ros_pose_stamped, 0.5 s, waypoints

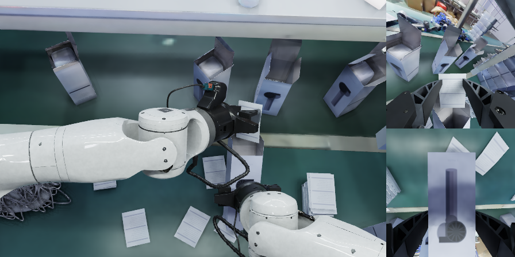R 336 -219 124, 47 9 -88, -6 100 7, 67. L 465 -216 236, 51 -60 -61, -39 -80 46, 51. Camera 129 -117 969, 37 2 -93, 4 -100 0
right_pose: {position: {x: 0.3355, y: -0.2192, z: 0.1243}, orientation: {x: -0.018, y: 0.969, z: 0.041, w: 0.242}}
right_gripper: {position: 0.0672}
left_pose: {position: {x: 0.4650, y: -0.2158, z: 0.2362}, orientation: {x: 0.890, y: -0.110, z: 0.326, w: 0.299}}
left_gripper: {position: 0.0515}

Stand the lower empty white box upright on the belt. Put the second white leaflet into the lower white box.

right_pose: {position: {x: 0.3355, y: -0.2191, z: 0.1243}, orientation: {x: -0.018, y: 0.969, z: 0.041, w: 0.243}}
right_gripper: {position: 0.0633}
left_pose: {position: {x: 0.4400, y: -0.2151, z: 0.2142}, orientation: {x: 0.892, y: -0.111, z: 0.323, w: 0.298}}
left_gripper: {position: 0.0461}
